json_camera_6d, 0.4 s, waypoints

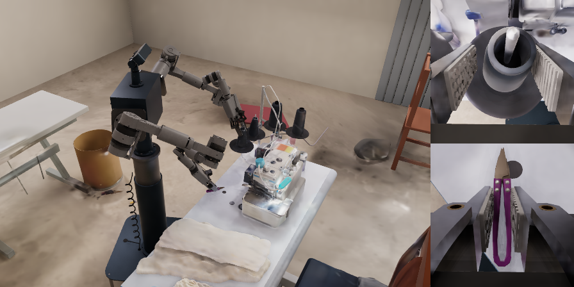R -6 230 1982, 54 57 62, 34 53 -78, 13. L 144 -63 2001, 39 87 30, -52 48 -71, 45. Camera 1348, 0 -83 -56
{"right": {"position": [-0.006, 0.230, 1.982], "rotation": [0.774, -0.626, -0.090, 0.337, 0.528, -0.780], "gripper": 0.013}, "left": {"position": [0.144, -0.063, 2.001], "rotation": [0.762, -0.122, -0.636, -0.517, 0.477, -0.711], "gripper": 0.045}}

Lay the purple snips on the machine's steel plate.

{"right": {"position": [-0.016, 0.208, 1.955], "rotation": [0.775, -0.624, -0.097, 0.334, 0.535, -0.776], "gripper": 0.002}, "left": {"position": [0.143, -0.062, 2.003], "rotation": [0.760, -0.111, -0.640, -0.525, 0.474, -0.707], "gripper": 0.028}}
